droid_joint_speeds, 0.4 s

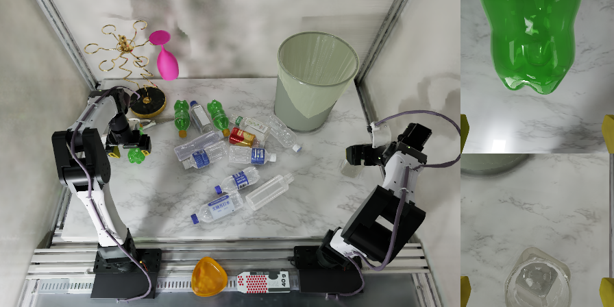R joints -37 77 53 -36 -27 -38, 304 -445 148, 63 7 -77, 12 -99 1, 87. L joints 5 115 91 -75 0 0, 340 329 83, -16 -2 -99, 7 -100 0, 86. Camera -164 -10 951, 50 0 -87, -1 -100 -1

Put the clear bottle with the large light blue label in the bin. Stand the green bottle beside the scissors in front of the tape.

[-0.21, -0.21, 0.16, -0.48, -0.10, -0.22, 0.06, 0.00, 0.00, 0.00, 0.00, 0.00, 0.00, 0.08]
